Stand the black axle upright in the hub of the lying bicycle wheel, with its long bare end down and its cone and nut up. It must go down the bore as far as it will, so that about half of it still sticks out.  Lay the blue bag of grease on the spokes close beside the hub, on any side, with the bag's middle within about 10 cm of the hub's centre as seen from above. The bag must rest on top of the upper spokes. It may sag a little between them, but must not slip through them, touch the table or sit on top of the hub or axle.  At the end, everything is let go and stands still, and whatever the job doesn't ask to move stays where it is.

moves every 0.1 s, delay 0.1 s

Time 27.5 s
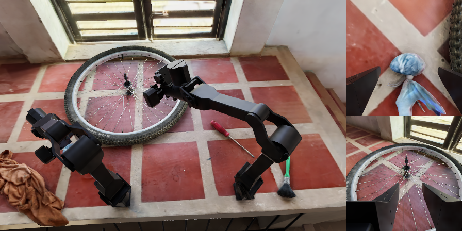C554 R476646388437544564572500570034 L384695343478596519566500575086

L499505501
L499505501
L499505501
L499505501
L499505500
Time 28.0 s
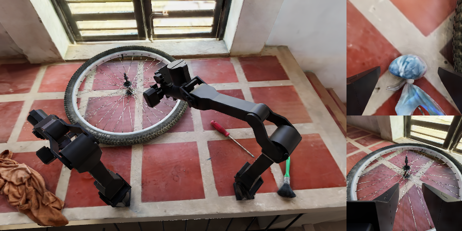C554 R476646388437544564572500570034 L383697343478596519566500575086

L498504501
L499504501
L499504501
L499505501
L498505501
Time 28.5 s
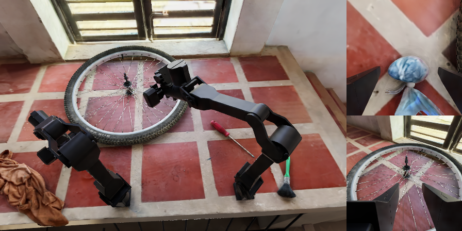C554 R476646388437544564572500570034 L383699344478596519566500575086

L499504501
L499502500
hold
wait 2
L500500500500500500495
L500501500500500500495
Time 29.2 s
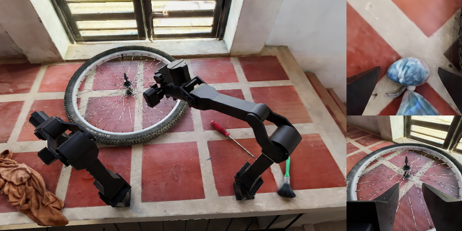C554 R476646388437544564572500570034 L382700344478596519566500575084

L500501500500500500492
L500501500500500500495
L500501500500500500492
L500501500500500500492
L500501500500500500492
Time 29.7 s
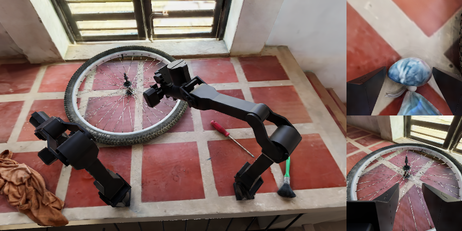C554 R476646388437544564572500570034 L382701344478596519566500575066

L500501500500500500492
L500501500500500500495
L500501500500500500492
L500495500500500500495
L500488500500500500495
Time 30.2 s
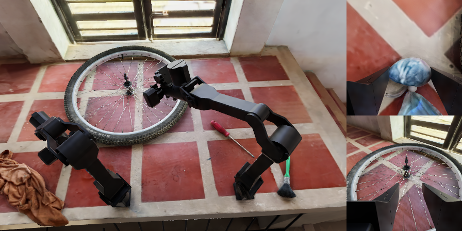C554 R476646388437544564572500570034 L382701344478596519566500575057

L500490500500500500506
L499490500
L499487501
L499490501
L500490500
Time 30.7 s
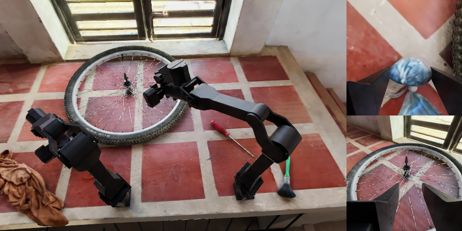C554 R476646388437544564572500570034 L382696344478596519566500575056

L500487500
L499489501
L499490501
L499487500
L500489500
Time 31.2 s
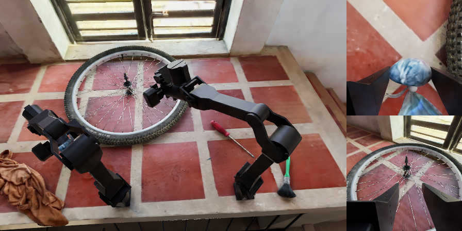C554 R476646388437544564572500570034 L382691344478596519566500575056

L500490500
L500487501
L499489501
L499496500
hold
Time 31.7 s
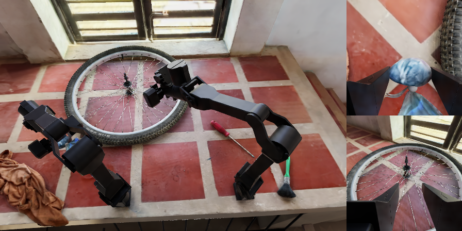C554 R476646388437544564572500570034 L382686344478596519566500575056

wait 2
L501498506500502500500
L503495524501509500500
L509490549502518501500
L519488569502526502500
L532486584503532502500
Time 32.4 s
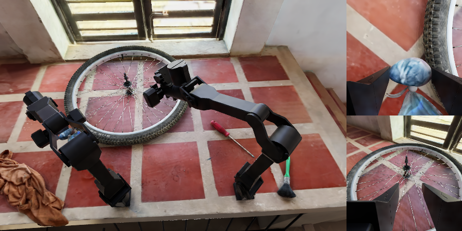C554 R476646388437544564572500570034 L384683357481595523577500563056

L548487591503536502500
L562488592504537502500
L574491585504537502500
L579493573504534501500
L576495557504530501500
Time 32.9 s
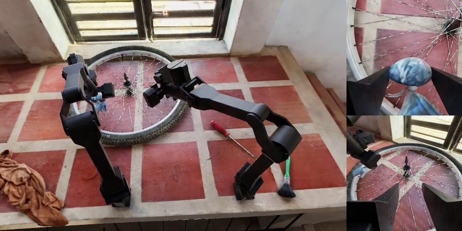C554 R476646388437544564572500570034 L412679400498593536600500507056

L563496540503523500500
L539498523502514500500
L515499509501505500500
L502501502
hold
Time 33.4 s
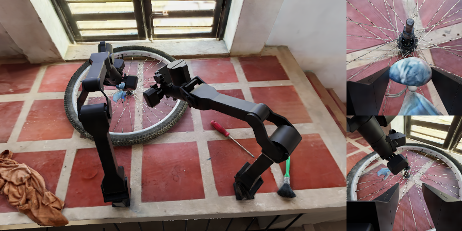C554 R476646388437544564572500570034 L434678415508592539598500478056

hold
hold
L501502502
L502504503
L502504504
L501504504500499500500
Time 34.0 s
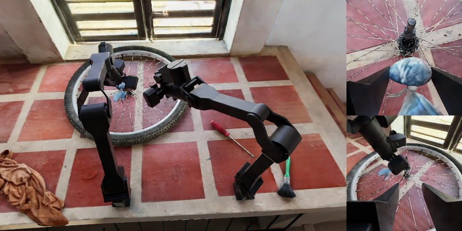C554 R476646388437544564572500570034 L434679416508592538598500479056

L500503504
L500503504
L501503503
L501503503
L501503503
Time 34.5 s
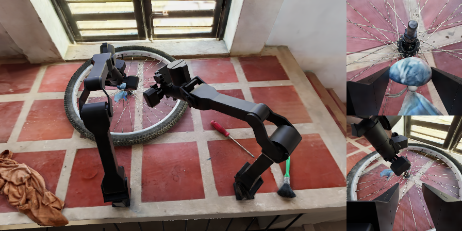C554 R476646388437544564572500570034 L435681417508592538598500479056

L501502503500499500500
L500502502
L500503501
L500504500
L500503500
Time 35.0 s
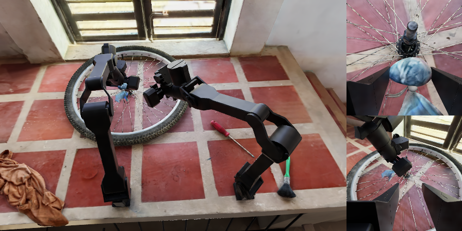C554 R476646388437544564572500570034 L435683418508592538598500480056

L500502500
L500503500
L500502500500500500531
L500501500500500500531
L500501500500500500519
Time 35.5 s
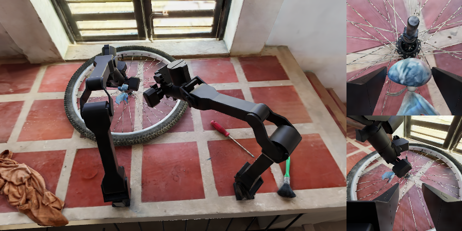C554 R476646388437544564572500570034 L435684418508592538598500480077

hold
hold
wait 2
L499483500501500500500
L498444500506500499500
L498414495509500498500
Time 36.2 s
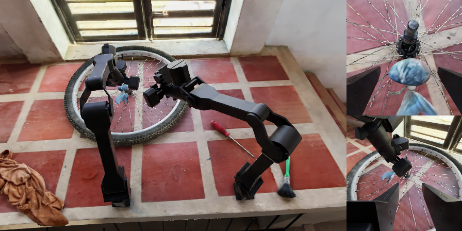C554 R476646388437544564572500570034 L435679418508592539598500480086

L499423491509500498500
L500463494504500499500
L500495498
hold
hold
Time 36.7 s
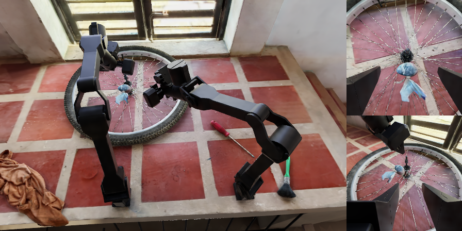C554 R476646388437544564572500570034 L434657417509588547598500481086

hold
hold
hold
hold
hold
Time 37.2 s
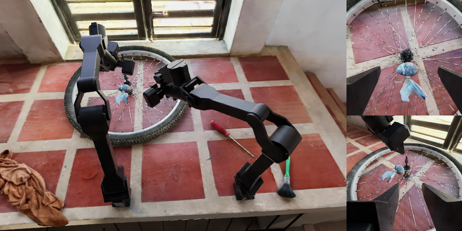C554 R476646388437544564572500570034 L434656417509588547598500481086

hold
hold
hold
hold
hold
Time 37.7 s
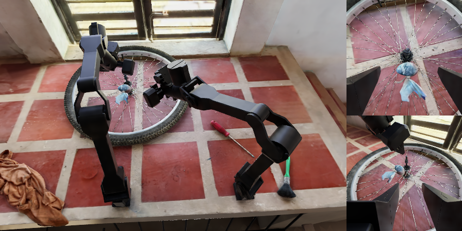C554 R476646388437544564572500570034 L434657417509588547598500481086

hold
hold
hold
hold
hold
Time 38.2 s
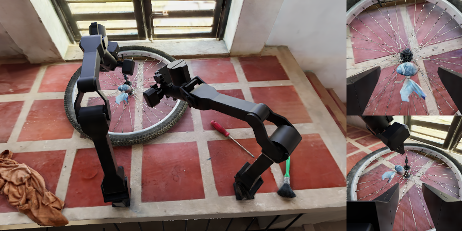C554 R476646388437544564572500570034 L434657417509588547598500481086

done
